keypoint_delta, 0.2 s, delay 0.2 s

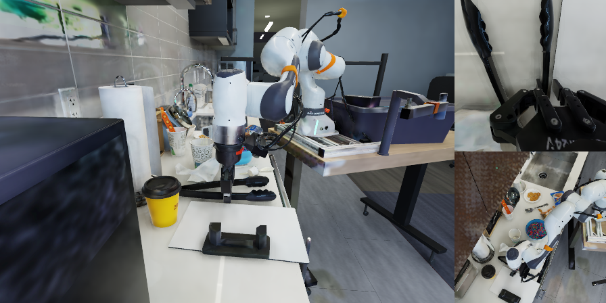R 4 360 612, 0 100 -1, -10 -1 -99, 28. Camera 380, 0 34 94, 100 -1 0

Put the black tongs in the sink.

R500499499498501496499501505
